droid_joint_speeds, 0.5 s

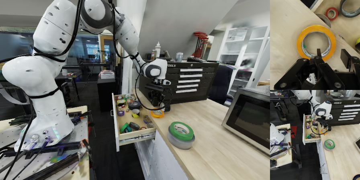R joints -4 32 0 -107 2 140 -33, 632 -41 93, -2 2 -100, -47 88 3, 39. Camera 177 -538 457, 44 82 -36, 89 -46 3

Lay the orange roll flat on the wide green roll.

[0.02, 0.09, 0.00, 0.02, 0.01, 0.07, 0.01, 0.52]
